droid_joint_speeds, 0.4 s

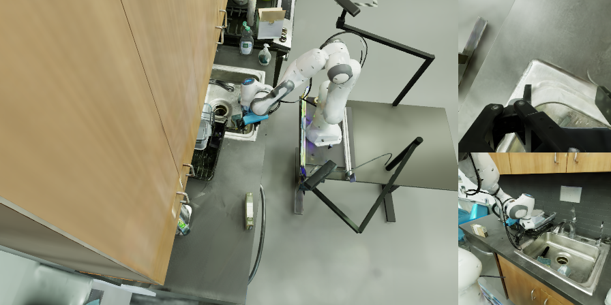R joints 4 -4 0 -146 24 137 54, 425 77 195, -8 28 -96, 94 34 3, 70. Camera 508 1063 1856, 1 -45 -89, -100 -4 1

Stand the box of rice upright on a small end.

[0.12, -0.03, 0.09, 0.02, 0.37, -0.06, 0.04, 0.22]
